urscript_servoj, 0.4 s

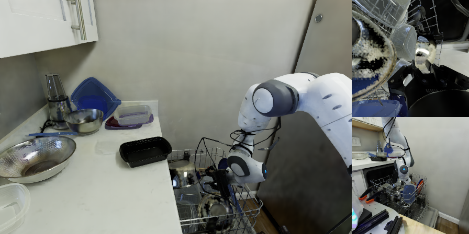R joints 14 51 -7 -117 143 134 -65, 594 127 -223, 63 47 -61, 58 23 78, 40. Camera -110 522 516, 87 -26 -42, -27 -96 4
servoj([0.2413, 0.8908, -0.1260, -2.0421, 2.5041, 2.3412, -1.1258])
rq_move(137)

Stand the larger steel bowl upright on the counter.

servoj([0.2641, 1.0190, -0.1161, -1.8807, 2.5305, 2.3788, -1.1170])
rq_move(138)
